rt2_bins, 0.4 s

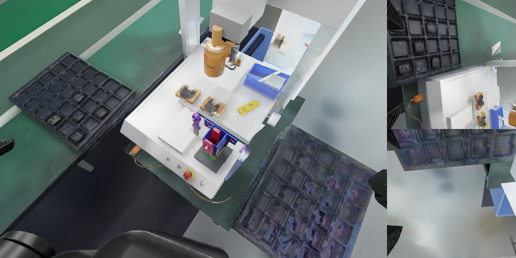R 429 -504 171, 73 -20 -66, 59 -31 74, 94. L 262 550 204, 71 -38 -58, -47 -88 1, 94. Camera 160 -9 711, 42 12 -90, 26 -96 0

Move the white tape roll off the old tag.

0 164 189 82 61 142 209 0 128 128 128 128 128 128 0
